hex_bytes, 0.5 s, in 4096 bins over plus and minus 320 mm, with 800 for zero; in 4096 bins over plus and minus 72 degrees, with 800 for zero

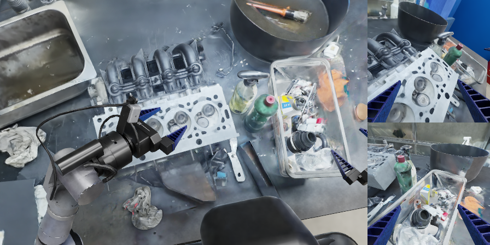R 452 816 206, -54 26 80, 82 -4 57, 103. L -36 776 259, 72 34 61, 70 -37 -62, 103. Camera 1034, 0 95 30, 100 0 0

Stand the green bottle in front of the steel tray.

80080080080080080000081E998A8F7E56B77FC000
